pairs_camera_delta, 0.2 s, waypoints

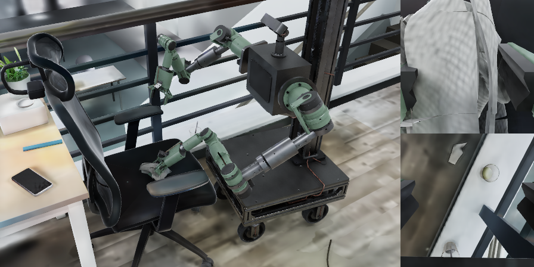R -235 -180 2273, -25 84 48, -82 -45 35, 75. L -228 171 1923, -76 52 39, 3 -57 82, 45. Camera 1718, 0 -83 -56

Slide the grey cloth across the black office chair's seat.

R: position x=+0 y=+0 z=+0 rotation rx=-0.1 ry=+0.0 rz=+0.0 | L: position x=-1 y=+0 z=+0 rotation rx=-0.1 ry=-0.2 rz=+0.4 grip=+30
